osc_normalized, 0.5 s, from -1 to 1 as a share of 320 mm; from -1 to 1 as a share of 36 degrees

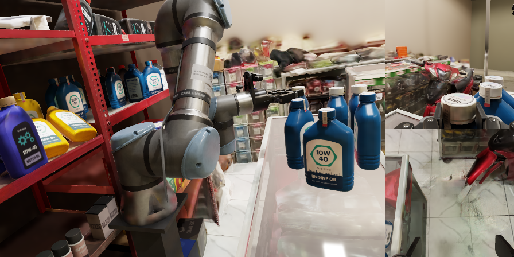R 376 -456 408, 46 -2 -89, -1 -100 2, 87. L 411 -1 199, 47 -88 0, -88 -47 0, 41. Camera -551 8 391, 89 36 -28, 32 -93 -16

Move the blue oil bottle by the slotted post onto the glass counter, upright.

[0.000, 0.000, 0.000, 0.000, 0.000, 0.000, -1.00, 0.000, 0.000, -0.007, 0.000, 0.000, 0.000, 0.99]
